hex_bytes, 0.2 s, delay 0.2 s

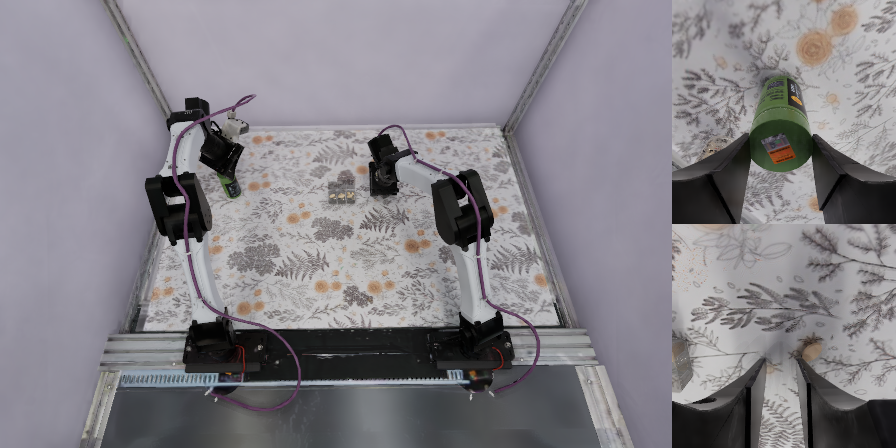R 128 948 663, -7 89 45, 100 5 5, 27. L -333 860 685, 21 92 32, 82 1 -57, 49. Camera 966, -1 86 51, 100 1 0

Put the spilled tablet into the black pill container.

8168337F771D802972B2F800800800800800800EE1
